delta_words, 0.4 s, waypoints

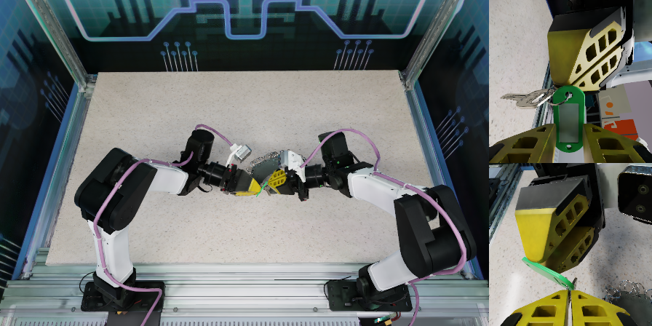R 67 821 418, -91 40 4, 5 1 100, 3. L 24 822 399, 93 13 -33, 4 -96 -27, 20. Camera 953, -1 86 50, 100 1 0

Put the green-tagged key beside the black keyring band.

R down 1 near 2 tipnear 1 close 3 L right 4 near 5 tipaway 1 ccw 13 close 10
